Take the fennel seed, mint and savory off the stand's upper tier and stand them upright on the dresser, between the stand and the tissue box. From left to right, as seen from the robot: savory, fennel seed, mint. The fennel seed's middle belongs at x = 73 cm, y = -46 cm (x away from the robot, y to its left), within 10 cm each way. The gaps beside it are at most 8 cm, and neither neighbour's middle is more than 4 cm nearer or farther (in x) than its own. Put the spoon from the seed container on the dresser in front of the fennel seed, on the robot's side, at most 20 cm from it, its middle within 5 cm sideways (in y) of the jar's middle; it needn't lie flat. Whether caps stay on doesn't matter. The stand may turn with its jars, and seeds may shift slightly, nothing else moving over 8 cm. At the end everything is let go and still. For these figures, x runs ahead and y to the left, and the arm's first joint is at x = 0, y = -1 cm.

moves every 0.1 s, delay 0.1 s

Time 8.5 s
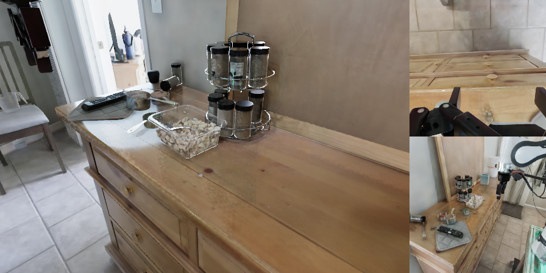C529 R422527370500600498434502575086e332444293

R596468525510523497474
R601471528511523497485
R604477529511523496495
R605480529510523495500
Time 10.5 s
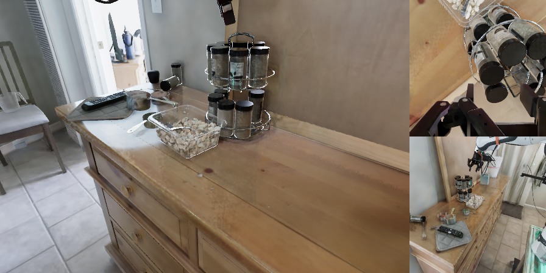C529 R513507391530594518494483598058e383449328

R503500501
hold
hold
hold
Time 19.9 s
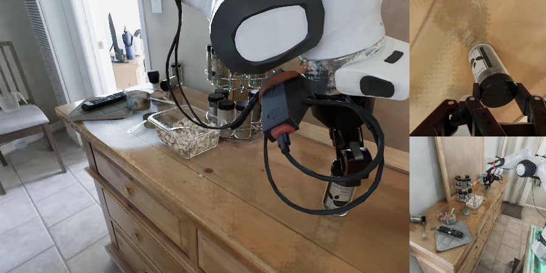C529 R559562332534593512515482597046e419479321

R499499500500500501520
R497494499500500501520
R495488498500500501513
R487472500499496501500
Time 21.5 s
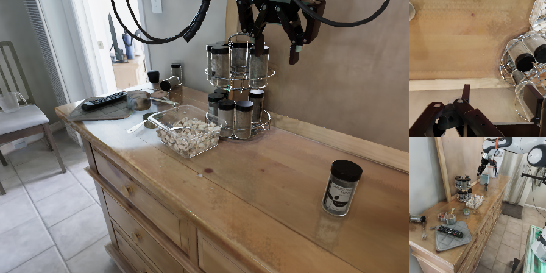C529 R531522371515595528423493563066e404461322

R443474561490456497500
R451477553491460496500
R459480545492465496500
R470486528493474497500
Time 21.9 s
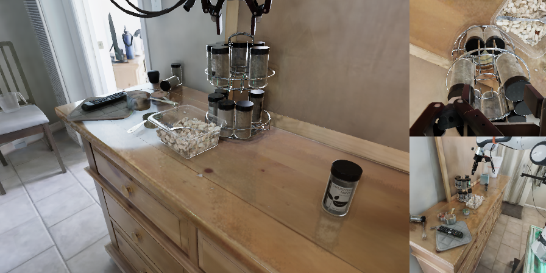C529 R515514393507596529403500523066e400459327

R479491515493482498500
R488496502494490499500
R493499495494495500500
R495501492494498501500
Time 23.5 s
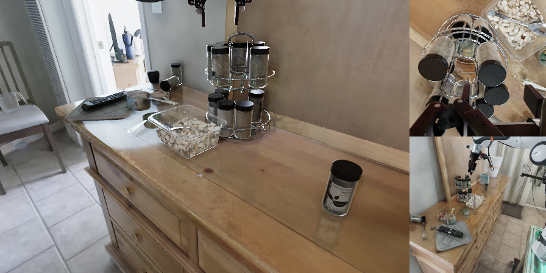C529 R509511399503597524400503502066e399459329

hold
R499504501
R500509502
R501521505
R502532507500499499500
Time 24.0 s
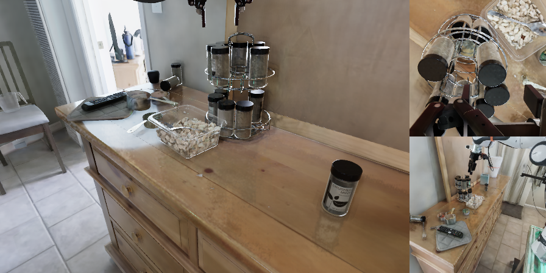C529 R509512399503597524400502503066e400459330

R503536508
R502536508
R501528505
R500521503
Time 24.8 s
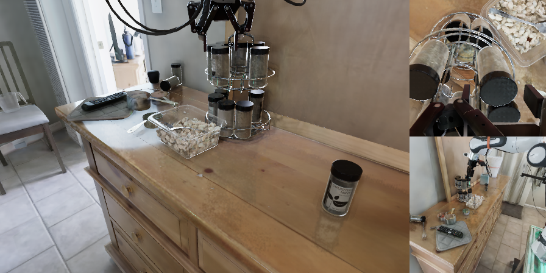C529 R509525403502597523400501503066e401461331

R500505499
R500503499
R500503499501499498460
R500503499501499498460
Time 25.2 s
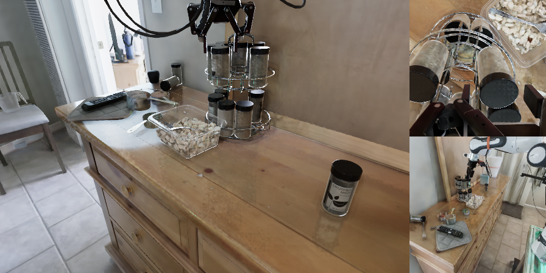C529 R509526403502597523400501503064e401461331

R498503498500498498460
R497503498500498499460
R496498497500499499460
R496495497500499500460
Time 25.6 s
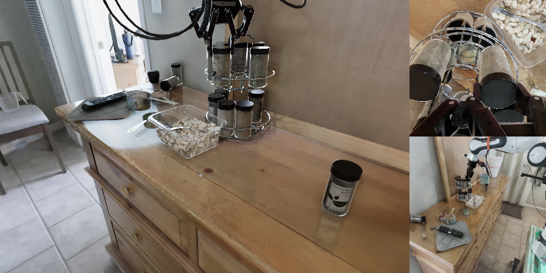C529 R510526403503597524400503502045e401461331

R496490497500499500460
R497485497
R497483498
R497483498
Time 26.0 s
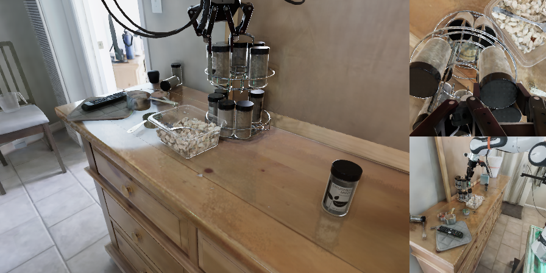C529 R509525403505597524400504502045e400460331

R497487498
R497491498
R497494498
R497495498
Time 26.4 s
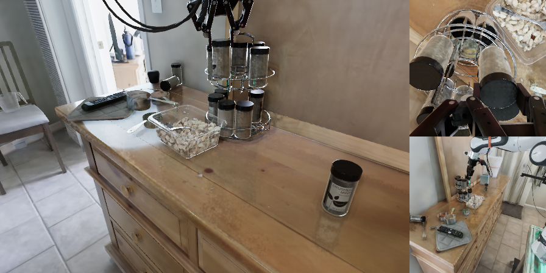C529 R509522403505597524400505502045e399459330

R498495498
R500495499
R501497499
hold
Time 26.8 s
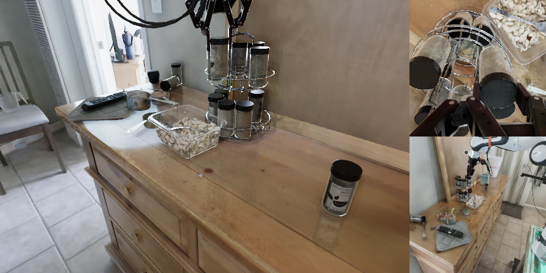C529 R508521403504597524400504501045e399459330

R501502500
R501503501
R501503501
R501503501
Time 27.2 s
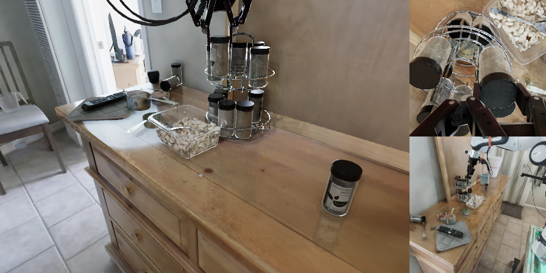C529 R509520402504597524400504501045e399459330

R500502501
hold
hold
hold
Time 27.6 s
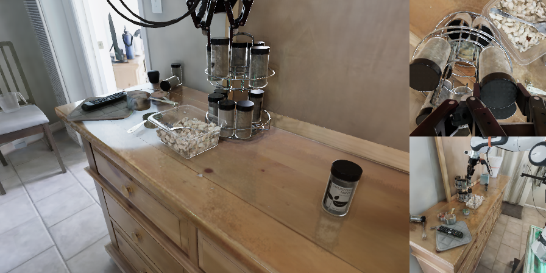C529 R509521402503597524400503501045e400460330

hold
R500492501
R500485501
R502472498500501500490
R503462494
R513466477500506499490
R523475461500510499490
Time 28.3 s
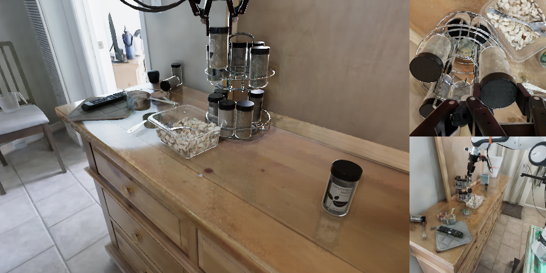C529 R508513401503597524400503501045e400460330

R534497441500515500490
R539514428500518500490
R542533428501521500490
R542547433502522500490
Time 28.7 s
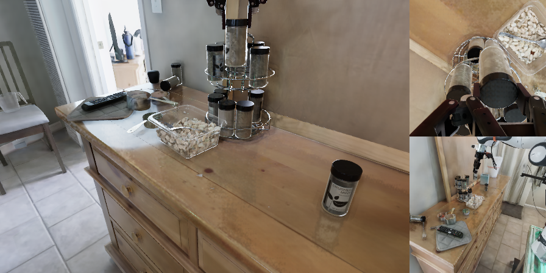C529 R518511382506598521401503513045e402460326

R541562445503522499490
R540571453503522498490
R540574458502522498490
R541574460502523498490
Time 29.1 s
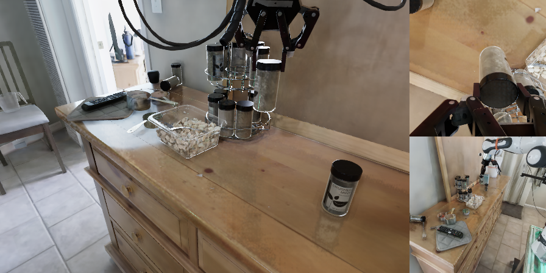C529 R531530362509598520405502532045e407464321

R538566465502521498490
R535558470503519497490
R527546481503514497490
R520536489502510497490
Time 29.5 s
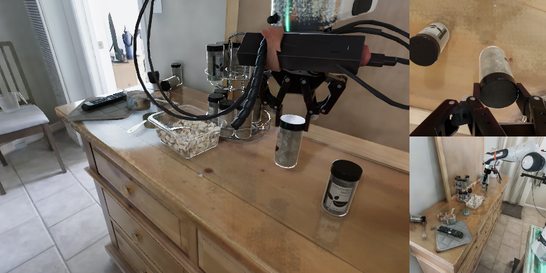C529 R540551349511598518412502548045e414471319

R514525497502507497490
R511519502502506496490
R509512503502505496490
R507509503502504496490
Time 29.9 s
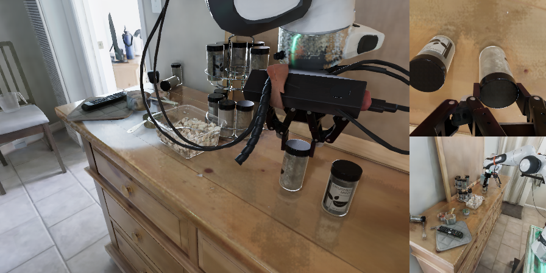C529 R543561347512598517414501551045e417476319

R506504503502504497490
R505502503502504497490
R505500503502504497490
R505499503501504497490
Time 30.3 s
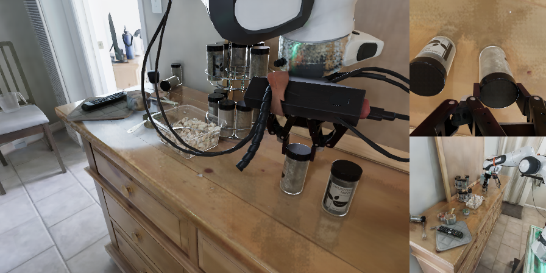C529 R543562347512598518414501552045e418476319

R505499503501504497490
R505499503501504497490
R503500502501503497490
hold
R498501500
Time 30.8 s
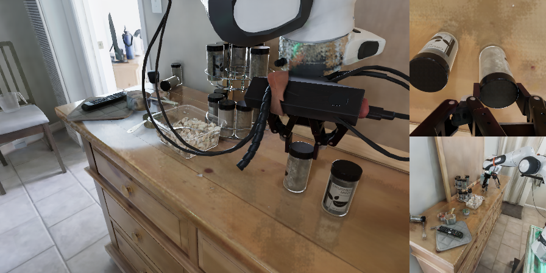C529 R545562348515597518416503554045e418476319

R497500499
R496499499
R496499499
R496499499
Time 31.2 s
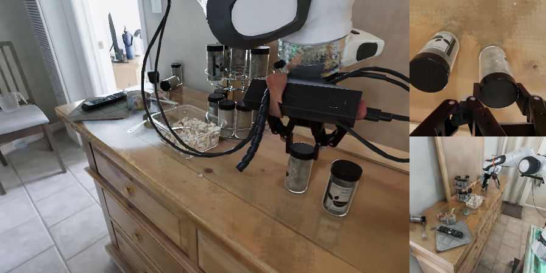C529 R545563348516597518416504555045e417476320

R497500499
R498500500
hold
hold
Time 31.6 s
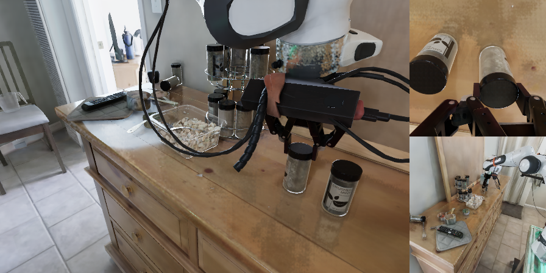C529 R544563348516597518416504555045e417475319

hold
hold
R500499500500500501516
R500499500500500501516
R499493499500500501516
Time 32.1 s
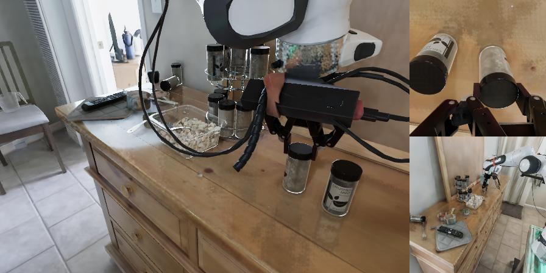C529 R544563348516597518416504555045e417475319

R498487498500500501509
R493469499500501501500
R488453500500503501500
R476439515500510502500
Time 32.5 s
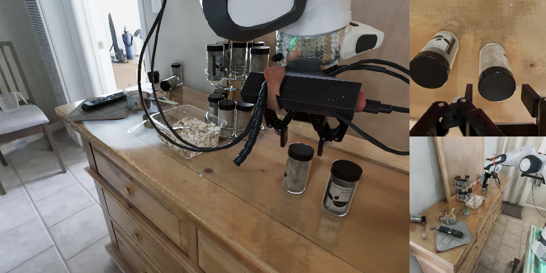C529 R544558348517597518417504555061e415473320

R465432530499515503500
R455438548499518504500
R449447559498519504500
R447459563497518504500
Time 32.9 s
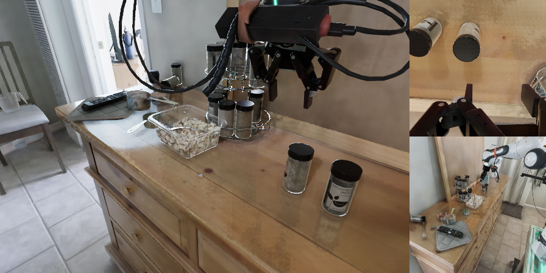C529 R537538359519597518425502567061e407464323

R448468564497517504500
R450471563497516504500
R453471562496514503500
R456468561496513502500
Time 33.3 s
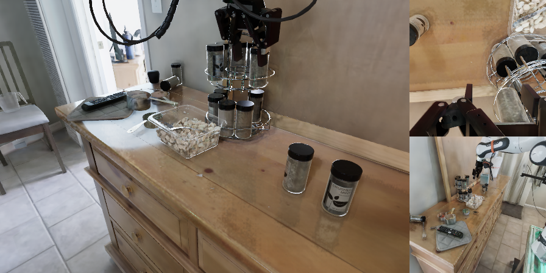C529 R521526383518597516437499578061e397457329

R458466561496513502500
R465467554497512502500
R472468549497511501500
R484475533497509501500
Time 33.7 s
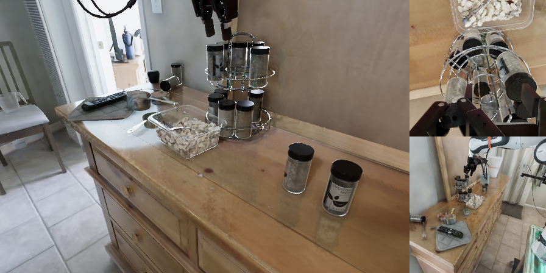C529 R507517404518598514447498585061e391454334

R492482522497507500500
R501490509497505500500
R506496501496503500500
R508499498496502500500
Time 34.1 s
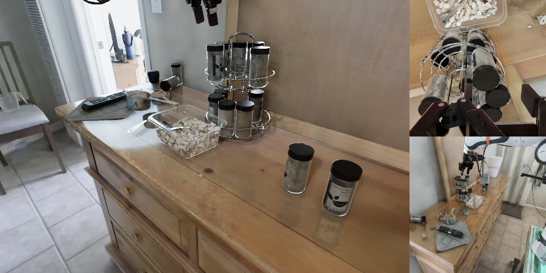C529 R501511412518598513452497588061e389454336

R509500498496502500500
R509500499497501500500
R509500499497501500500
R509498501
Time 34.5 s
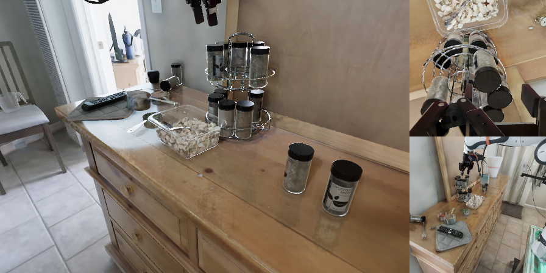C529 R501512411517598511453498588061e389455337

R508496502
R506494502
R503494502
R501495501
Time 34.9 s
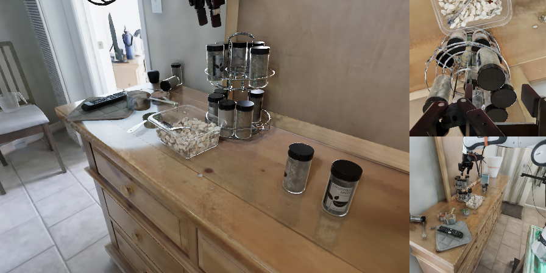C529 R503512411518598509454500589061e391456338

R499497500
hold
R498501500
R498501499
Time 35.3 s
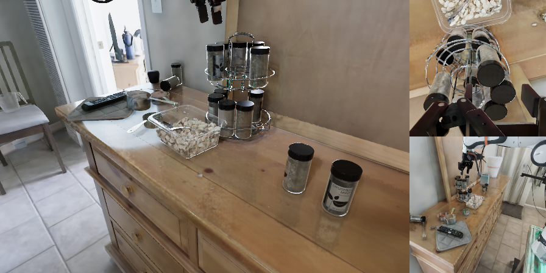C529 R504511412518598510454500589061e392457338

R498501499
R498501499
R498501499
R498501499
R498501499
R498501499
R500506499
R501510500
R504521502
R508530504
R511533505
